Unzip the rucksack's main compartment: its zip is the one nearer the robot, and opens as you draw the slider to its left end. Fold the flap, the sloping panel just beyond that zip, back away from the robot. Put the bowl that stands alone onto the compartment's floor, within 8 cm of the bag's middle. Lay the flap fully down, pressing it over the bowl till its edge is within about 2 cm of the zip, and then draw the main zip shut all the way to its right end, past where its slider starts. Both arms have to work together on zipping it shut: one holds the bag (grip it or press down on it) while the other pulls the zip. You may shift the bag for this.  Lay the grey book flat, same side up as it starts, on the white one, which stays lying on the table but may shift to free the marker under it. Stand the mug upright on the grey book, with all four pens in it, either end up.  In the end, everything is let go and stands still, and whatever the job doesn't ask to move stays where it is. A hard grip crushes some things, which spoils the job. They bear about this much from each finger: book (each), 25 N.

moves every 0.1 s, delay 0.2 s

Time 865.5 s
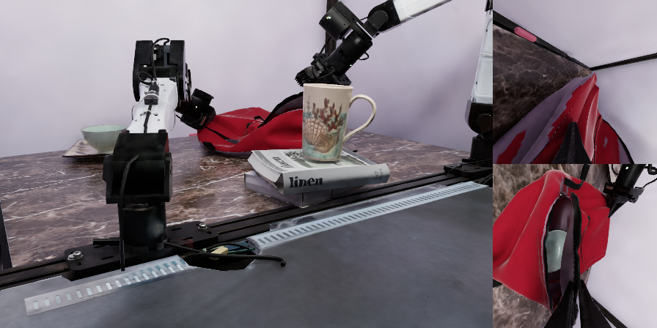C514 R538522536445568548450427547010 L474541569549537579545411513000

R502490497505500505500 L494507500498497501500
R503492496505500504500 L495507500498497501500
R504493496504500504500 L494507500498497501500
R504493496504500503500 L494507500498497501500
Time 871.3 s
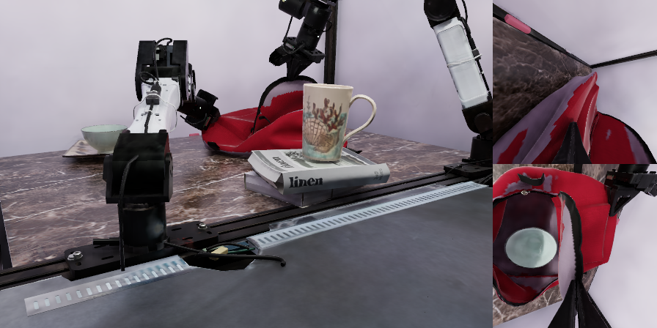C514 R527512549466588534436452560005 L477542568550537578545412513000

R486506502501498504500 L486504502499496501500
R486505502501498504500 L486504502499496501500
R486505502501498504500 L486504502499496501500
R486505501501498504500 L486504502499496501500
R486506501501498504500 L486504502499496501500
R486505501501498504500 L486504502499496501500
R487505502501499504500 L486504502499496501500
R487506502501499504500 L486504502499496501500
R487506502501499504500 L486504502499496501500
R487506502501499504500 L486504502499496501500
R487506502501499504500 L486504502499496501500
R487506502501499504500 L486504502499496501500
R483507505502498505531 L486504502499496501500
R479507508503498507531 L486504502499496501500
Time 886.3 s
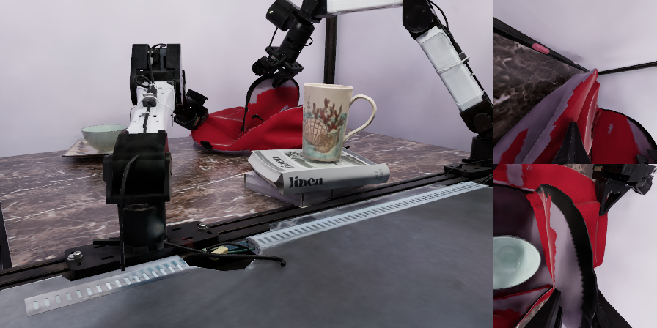C514 R514516561454581536436442550033 L468542570544539581545412517000

R537477472495498494500 L506502498500503499500
R530485476496498495500 L506502498500503499500
R523492478495498495500 L506502498500503499500
R518497480496498496500 L506503498500503499500
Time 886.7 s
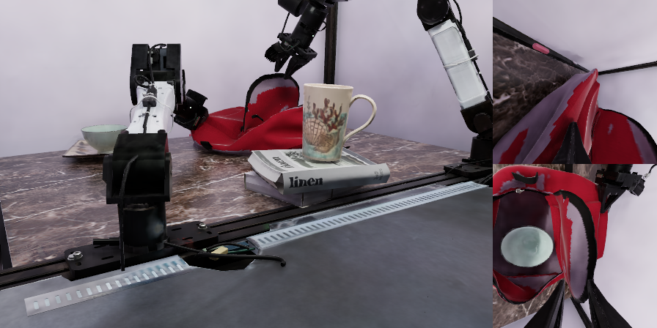C514 R523509556458584534434446552033 L468542570544539581545412517000

R514496481496498497500 L506503498500503499500
R511496483497498498500 L506502498500503499500
R508492484497498500500 L506502498500503499500
R507492484497498500500 L506502498500503499500
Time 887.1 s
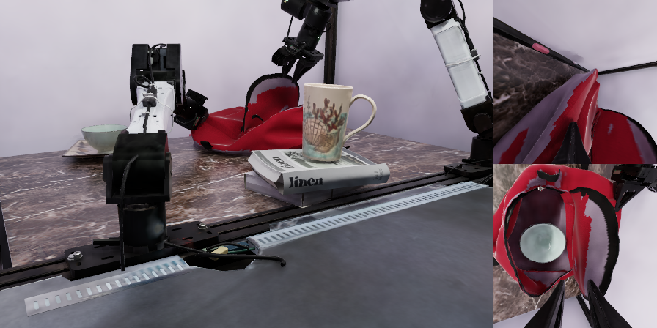C514 R527513554463588531430452554033 L468542570544539581545412517000

R507492484497498500500 L506502498500503499500
R506492484497498500500 L506503498500503499500
R506494484497498500500 L506502498500503499500
R505492485497498500500 L506502498500503499500
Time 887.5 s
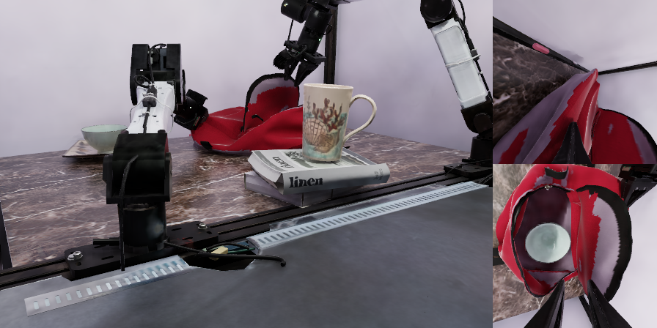C514 R528515553466589529430455555033 L468542570544539581545412517000

R504490485498498501500 L506502498500503499500
R502487486498498502500 L506502498500503499500
R502486487499497502500 L506502498500503499500
R502486487499497502500 L506503498500503499500
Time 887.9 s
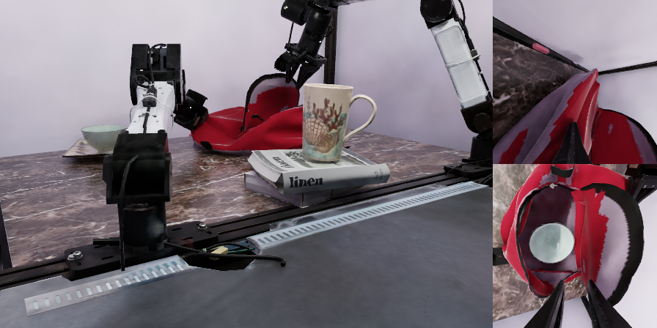C514 R529516552467590528429457555033 L468542570544539581545412517000

R502486487499497502500 L506503498500503499500
R502487488499498502500 L506502498500503499500
R501489492 L506502498500503499500
R501494496 L506503498500503499500
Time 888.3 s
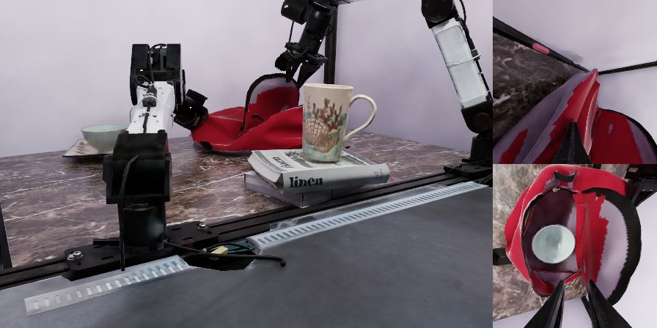C514 R529514550465590527429456554033 L468542570544539581545412517000

L506502498500503499500
R499502501 L506503498500503499500
R499502502 L506503498500503499500
R499502502 L506503498500503499500
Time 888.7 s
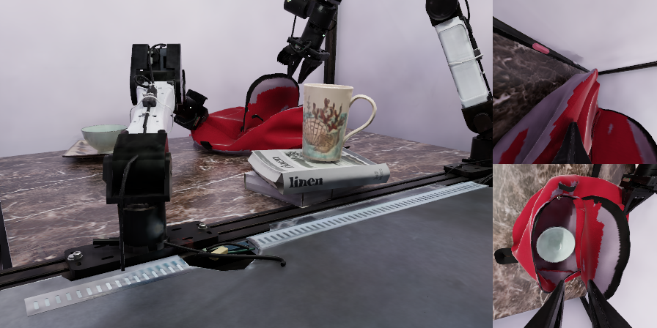C514 R530513549465590527429456554033 L468542570544539581545412517000

R498502502 L506502498500503499500
R499502502 L506502498500503499500
R499502501 L506503498500503499500
R499501502 L506503498500503499500
R499502502 L506502498500503499500
R499502501 L506503498500503499500
R499501501 L504497494496502499500
R499501501 L503491489492501499500
R499501501 L502474491496501501500
R499501501 L500457492500502502500
R499501501 L501434494509504506518
R499501501 L502411496518506510518
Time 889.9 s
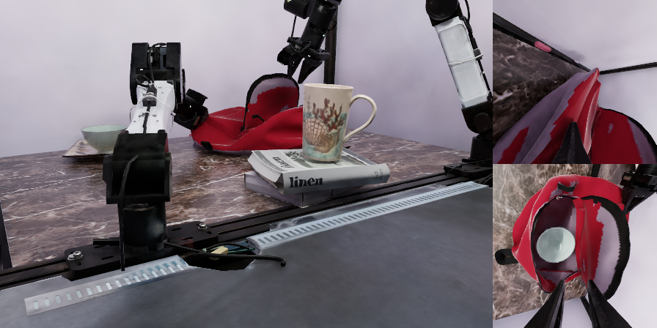C514 R530513549465590527429456555033 L468542569543543579546414521000

R499501501 L501412499520506509515
R499501501 L500418502520505507500
R499501501 L501419506521504504500
R499501501 L502418507521504503500
